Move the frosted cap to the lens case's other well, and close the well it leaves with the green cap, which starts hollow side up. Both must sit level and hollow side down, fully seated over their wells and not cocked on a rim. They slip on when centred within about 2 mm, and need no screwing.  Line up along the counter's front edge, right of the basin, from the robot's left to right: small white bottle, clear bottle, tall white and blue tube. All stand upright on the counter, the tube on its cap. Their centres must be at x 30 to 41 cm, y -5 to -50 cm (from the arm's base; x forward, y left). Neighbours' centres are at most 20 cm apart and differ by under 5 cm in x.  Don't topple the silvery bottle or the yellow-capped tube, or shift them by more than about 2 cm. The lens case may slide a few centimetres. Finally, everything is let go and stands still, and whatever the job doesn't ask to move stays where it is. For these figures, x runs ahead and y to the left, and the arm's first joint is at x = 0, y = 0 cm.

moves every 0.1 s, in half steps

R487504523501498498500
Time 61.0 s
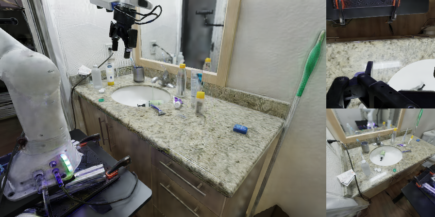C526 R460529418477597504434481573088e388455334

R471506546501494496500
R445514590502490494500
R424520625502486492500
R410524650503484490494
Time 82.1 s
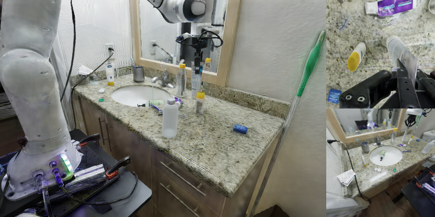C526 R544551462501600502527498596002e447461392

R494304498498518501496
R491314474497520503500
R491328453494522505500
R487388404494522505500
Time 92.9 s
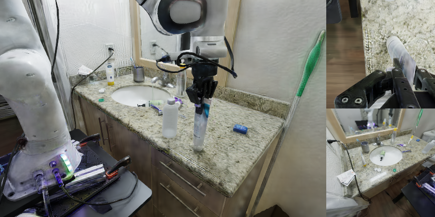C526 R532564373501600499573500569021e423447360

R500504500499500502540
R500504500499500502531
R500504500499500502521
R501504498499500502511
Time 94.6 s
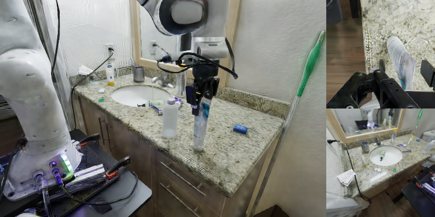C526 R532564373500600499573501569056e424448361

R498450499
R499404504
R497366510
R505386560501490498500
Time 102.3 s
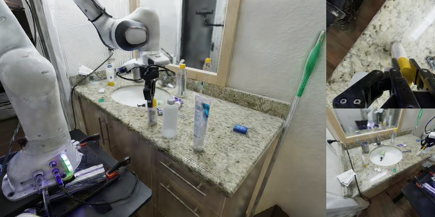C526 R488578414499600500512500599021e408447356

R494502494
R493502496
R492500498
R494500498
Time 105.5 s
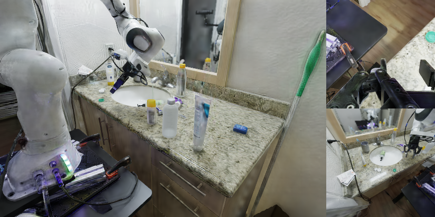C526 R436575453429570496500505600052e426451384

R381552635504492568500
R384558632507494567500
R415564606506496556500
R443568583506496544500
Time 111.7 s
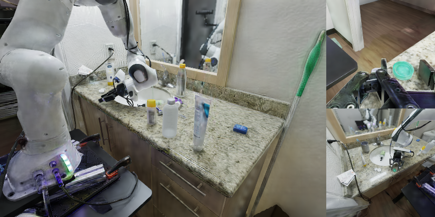C526 R411596474407537495495500600050e440473416

R500496500498500499460
R500496500498500499460
R500496500498500499463
R500498500498500499471
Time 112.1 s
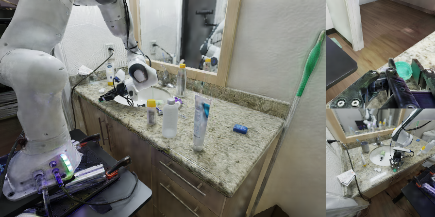C526 R411596474407537495495500600029e440473415

R500500500498500499471
R498484499501500490471
R498470501503498482490
R484458518510496455490
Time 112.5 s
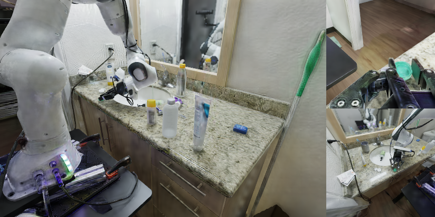C526 R411594475409540496495498600029e437470413

R471452533515494431490
R443460556517490411490
R419464574519486403490
R407476585518484401490
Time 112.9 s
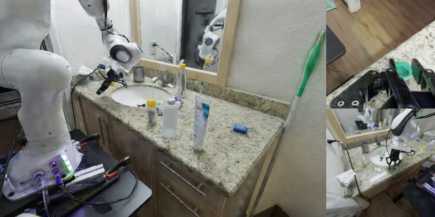C526 R404588485432574496488494599029e423459404

R405488590518484401490
R412500596517484403490
R418506605516482407490
R426514607517482409490
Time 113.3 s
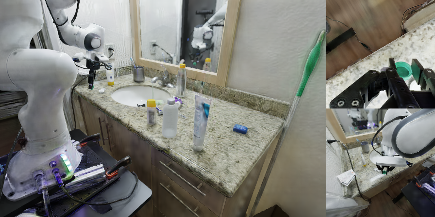C526 R390586496478598498475496597029e409455399

R432520613519484412490
R456528595528486415490
R476534578538484416490
R493534558544482417490
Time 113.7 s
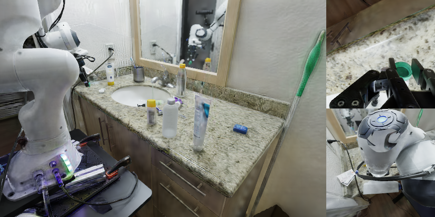C526 R383587505523596512465497594029e398458403

R496530547546480418490
R494524540544480417490
R494522534542482417490
R494518534541484412490
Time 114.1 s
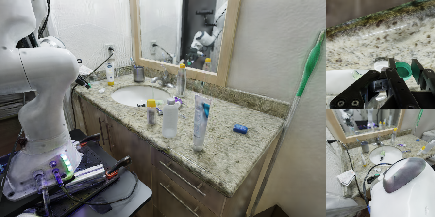C526 R384589507557574535455494589029e385463404

R491518537542484410490
R488518538538486417490
R486520540534488423490
R488524540526490443490
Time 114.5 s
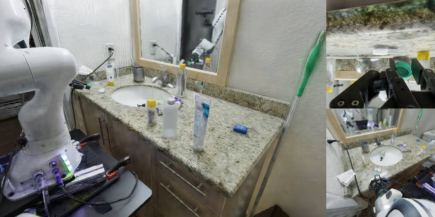C526 R384590507578540548448498586029e370472407

R488526538518492462490
R489530536511494476490
R490528533507496485490
R489520528503496490490
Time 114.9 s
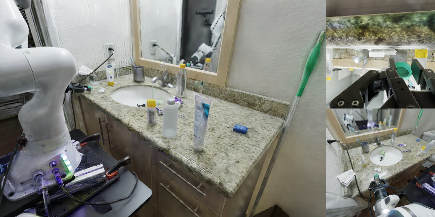C526 R384594509581529551447499585029e363480409

R489516524502496492490
R488512519502496494490
R488510517502496494490
R488510517500496494490
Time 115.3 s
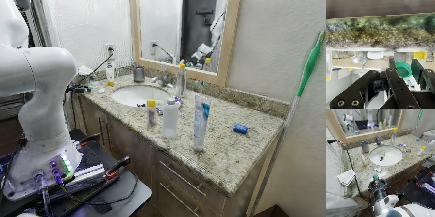C526 R384594510581528551447498585029e363481410

R489510515500496494490
R490510514500496494490
R493508510500498494490
R494504506
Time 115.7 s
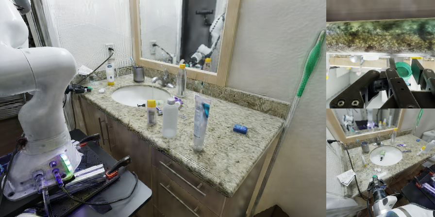C526 R383595512581526552446499584029e362484411

R497502503
hold
R501496498
R501496496
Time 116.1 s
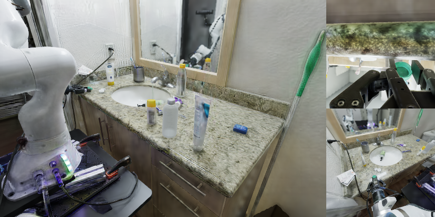C526 R382596512581525552446499584029e361485411

R501496496
R501496496
R501496496
R501496496
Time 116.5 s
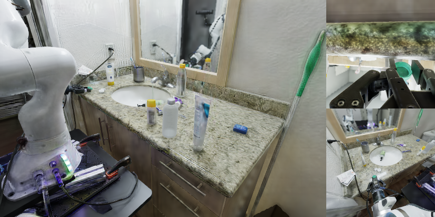C526 R382596512581525552446500584029e361485411

R501496496499500502523
R501496496499500502523
R501498496499500502523
R503498497499500502515
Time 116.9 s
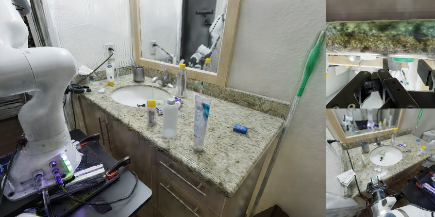C526 R382595512581525552446500584050e361485411

R504500495499500502505
R504502495
R491480487498500501500
R479460481495500503500
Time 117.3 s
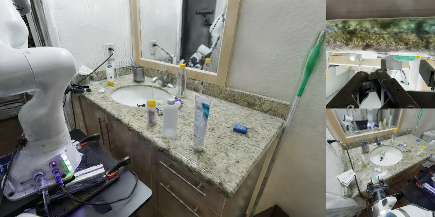C526 R382594512581525552446500584052e362483410

R499438483471494514500
R525426480447488523500
R558428482426482536500
R583430481417476546500
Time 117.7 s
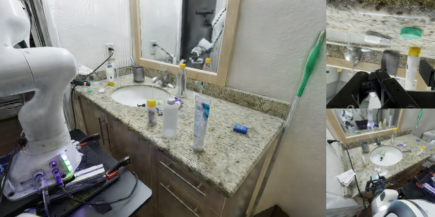C526 R385585512576544548441516579052e373471406

R596442479416470550500
R594454474420464551500
R560474474444470539500
R534498477448466539500
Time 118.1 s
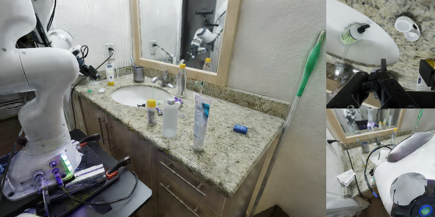C526 R401577510557575535426528561052e395457399

R510518480450466539500
R497526489458470533500
R499526498460468536500
R495522503470472529500
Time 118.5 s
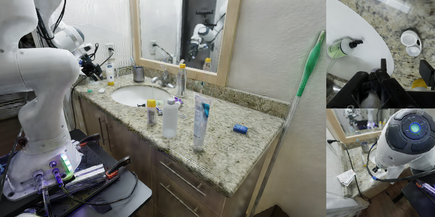C526 R403579507538590523413526541052e401455397

R495524503467470534500
R493520508475474528500
R492524512470468537500
R493528517465460546500
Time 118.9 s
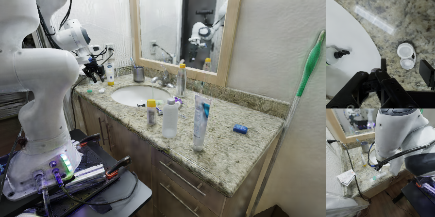C526 R402582505520597512404517523052e404455399

R492536519468464543500
R497544522474470536500
R495542524483482522500
R489536522490492514500
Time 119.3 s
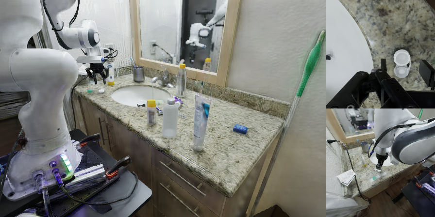C526 R404585505503600503400503507052e407457402

R485526521492498506500
R486516519494500505500
R488512517495502503500
R493510517497504503500
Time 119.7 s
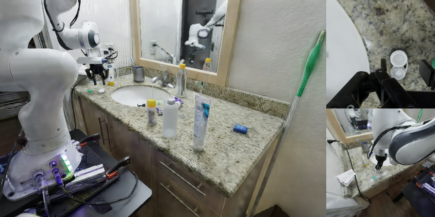C526 R402586506501600501400501505052e407458404

R497512516
R500512513
R500508506
R499504502
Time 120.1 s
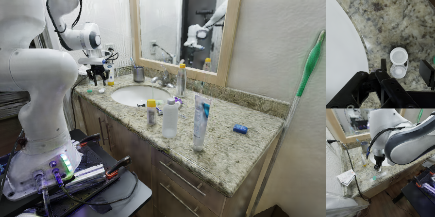C526 R402588508500600500400500507052e407459407

hold
R499496498
R499494498
R501494496
R501496496
R501496496
R501496496
R501496496
R501496496
R501496496
R501496496
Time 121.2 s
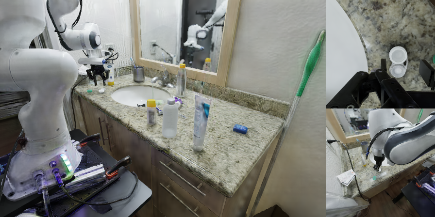C526 R402588508500600500400500507052e407459407

R501498496
R501500496
R501500496
R501502496
R501502496
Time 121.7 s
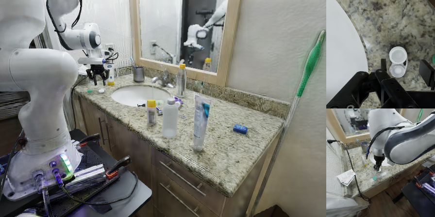C526 R402588508500600500400500507052e407459407

hold
hold
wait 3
R502514501500496500500
R502530501500492500500
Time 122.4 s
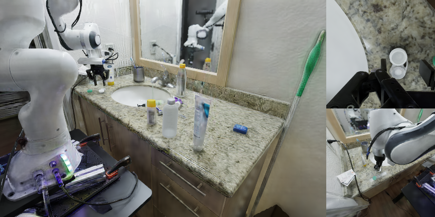C526 R402588507500600500400500507052e407459407

R502540501500490500500
R503548505502488501500
R503548511502486501500
R502546515502488501500
